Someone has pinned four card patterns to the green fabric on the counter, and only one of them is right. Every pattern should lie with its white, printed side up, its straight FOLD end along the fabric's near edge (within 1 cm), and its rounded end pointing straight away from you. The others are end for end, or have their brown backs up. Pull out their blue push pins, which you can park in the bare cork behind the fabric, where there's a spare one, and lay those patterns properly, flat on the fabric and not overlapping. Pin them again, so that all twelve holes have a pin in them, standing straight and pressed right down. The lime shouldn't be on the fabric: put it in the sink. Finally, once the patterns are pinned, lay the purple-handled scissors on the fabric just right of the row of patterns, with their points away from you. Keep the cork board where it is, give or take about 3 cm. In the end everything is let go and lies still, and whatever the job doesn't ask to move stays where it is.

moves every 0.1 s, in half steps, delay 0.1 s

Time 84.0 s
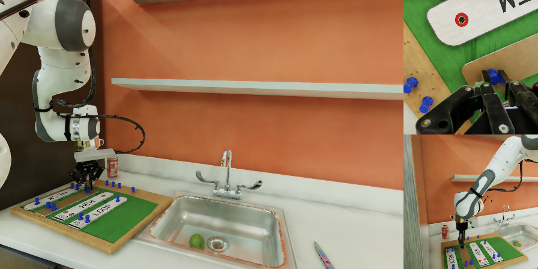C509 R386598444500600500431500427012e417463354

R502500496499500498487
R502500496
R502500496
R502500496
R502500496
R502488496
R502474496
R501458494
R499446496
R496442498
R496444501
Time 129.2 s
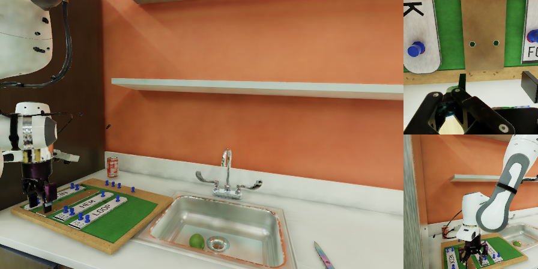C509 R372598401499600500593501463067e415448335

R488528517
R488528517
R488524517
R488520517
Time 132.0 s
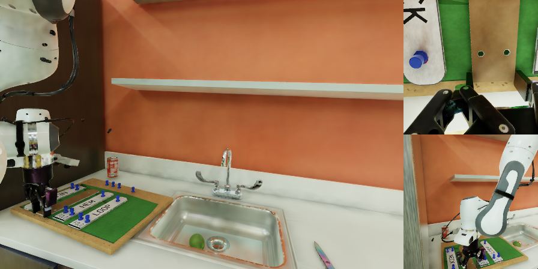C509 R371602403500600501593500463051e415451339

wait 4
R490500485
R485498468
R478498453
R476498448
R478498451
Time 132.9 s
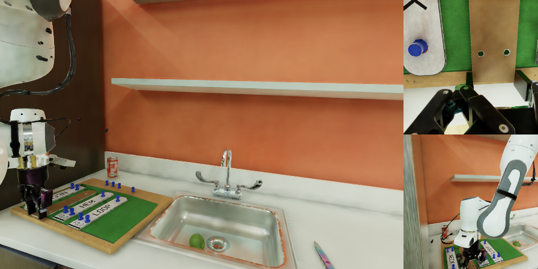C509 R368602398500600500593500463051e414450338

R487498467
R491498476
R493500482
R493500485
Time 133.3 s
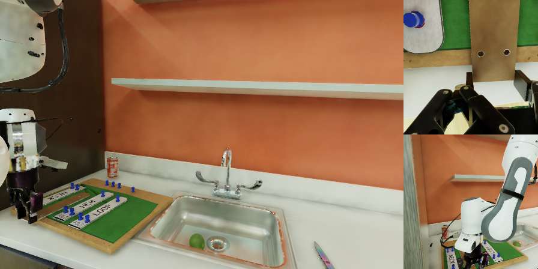C509 R366602393501600500593500463051e412449336

R492500483
R494498487
R495498491
R496498495
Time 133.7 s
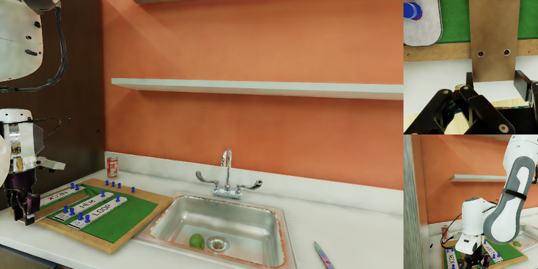C509 R366602392501600501593500463051e412449335

hold
R496498501500502500519
R496498501500502500519
R497500500500502500519
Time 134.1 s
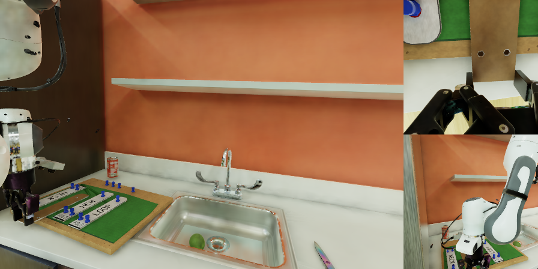C509 R366602391501600501593500463057e412449335

R498500501500502500513
R498500501500500500505
hold
hold
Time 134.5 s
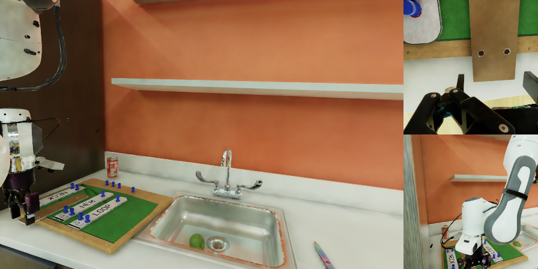C509 R365602391501600501593500463070e412449335

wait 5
R501506502
R504510502
R504516502
R507520502
R507520502
R504520499
R503518500
R502516499
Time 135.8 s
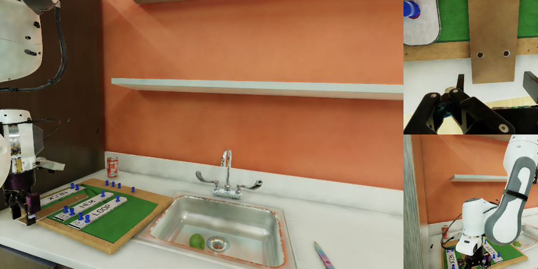C509 R366603391501600501593500463070e412449335

R502514499
R503514500
R502514499
R500510500
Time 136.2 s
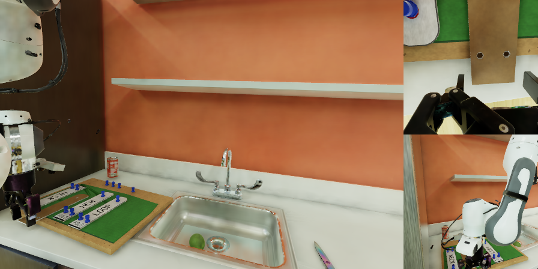C509 R366604391501600501593500463070e412449336

R498506501
hold
R498498504
R498496504
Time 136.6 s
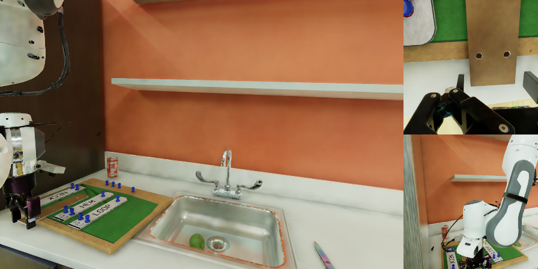C509 R366605391500600500593500463070e412450337

R500498503
R501498502
hold
hold
R503498500500498500460
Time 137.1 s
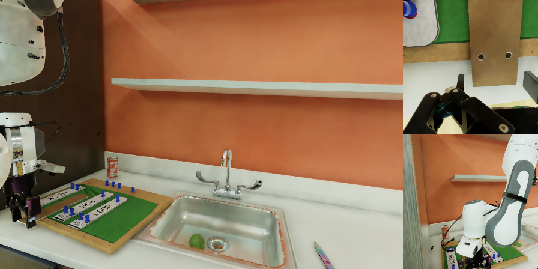C509 R366605391500600501593500463070e412450337

R503500500500498500460
R503500500500498500460
R503498500500498500460
R502498499500498500460
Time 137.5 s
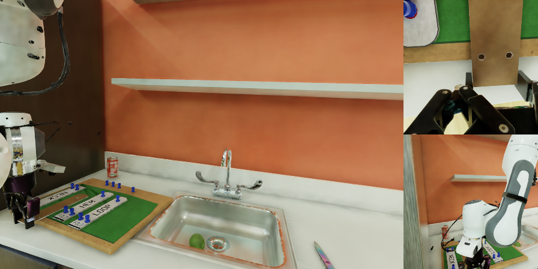C509 R366605391500600501593500463052e412450337

R502498499500498500460
R502500499500498500460
R502498499
R502500499
R502500499
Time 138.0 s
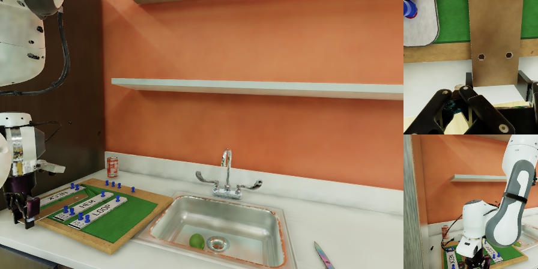C509 R366605391500600501593500463052e412450337

R502500499
R502478499
R502458499
R506426511496512501490
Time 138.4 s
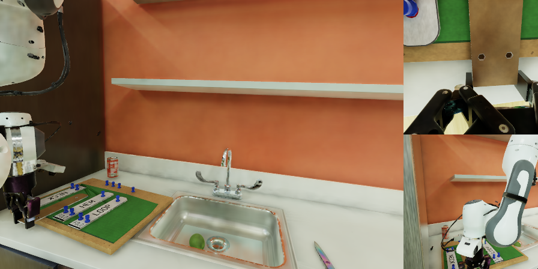C509 R366604392500600501593500464052e412449336

R515400519491524502490
R523398533485536504490
R527406543484542505490
R522422541481548508490
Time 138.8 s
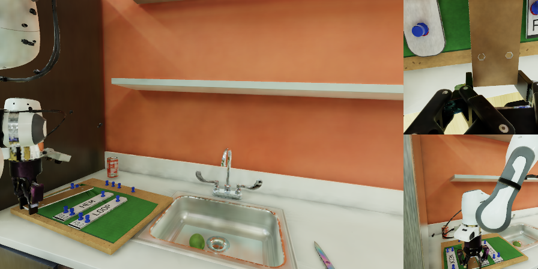C509 R368591397497600498587501451052e414445329

R516436539479550512490
R506444526477550516490
R497446515477552519490
R491446505478552520490
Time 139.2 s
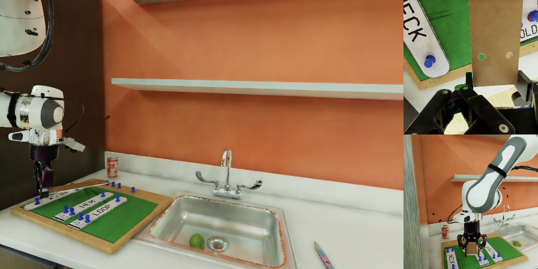C509 R372584403491599492575501434052e415444326

R489446499479552522490
R486444496479554522490
R487442493480554523490
R486438496482552525490
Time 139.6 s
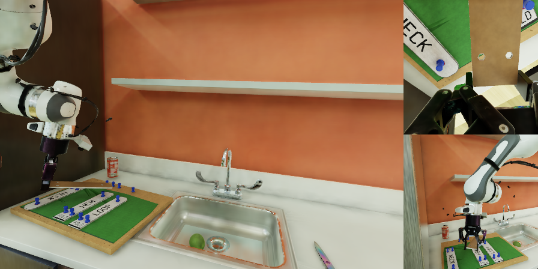C509 R373577405477596488553502415052e417443323

R488436497481552528490
R490432500484550531490
R491430502483550534490
R493428503485548535490
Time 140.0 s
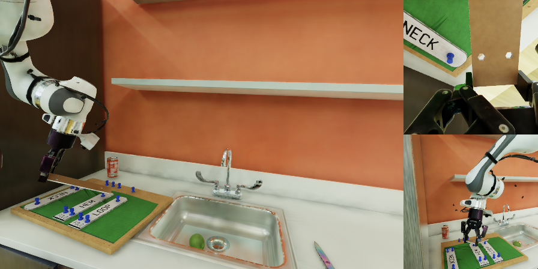C509 R373571407463592489534502406052e417442319

R494428502489546537490
R494428502490544539490
R496428501494542541490
R498428504497538544490
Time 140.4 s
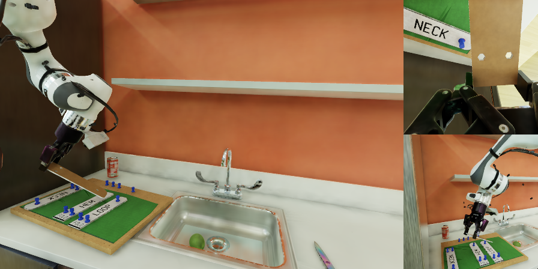C509 R373562410446584495510501401052e417440315

R499428508499536544490
R501428514502534547490
R501428517503534549490
R502430519506532549490
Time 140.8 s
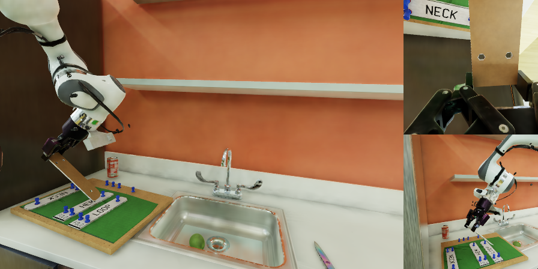C509 R375553413430571507491501400052e416439310

R502430522507530551490
R504434525511526552490
R504436527514522556490
R508442532515518557490
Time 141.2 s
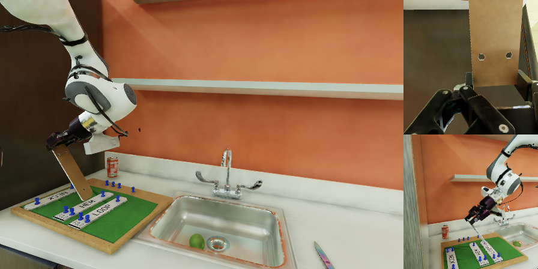C509 R376545417418553521476501403052e418439309

R509446537516516559490
R508460542516514559490
R507472543519512559490
R505490545520510561490
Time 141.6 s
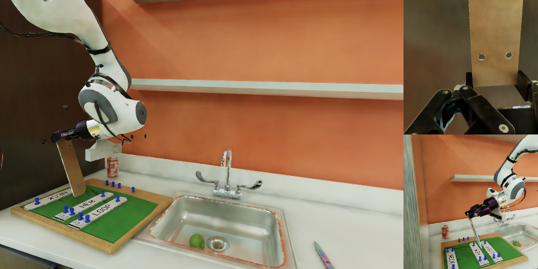C509 R378538421409526531468501405052e423441315

R505504545520508561490
R505514547519506559490
R506516549518506555490
R506512546515506544490
